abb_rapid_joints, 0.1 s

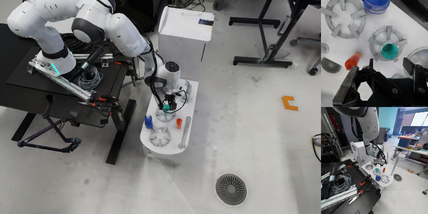R joints -8 63 9 -95 -21 156 -22, 622 20 131, -1 0 -100, -60 80 1, 70. Camera 760 -675 1266, -14 50 -85, 96 27 0
MoveAbsJ [-8.1,63.0,8.6,-95.1,-21.4,156.1,-21.6], vmax, fine, tool0;
g_MoveTo 70.1;

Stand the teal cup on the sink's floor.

MoveAbsJ [-6.7,65.3,7.6,-95.8,-22.7,159.9,-22.0], vmax, fine, tool0;
g_MoveTo 70.5;
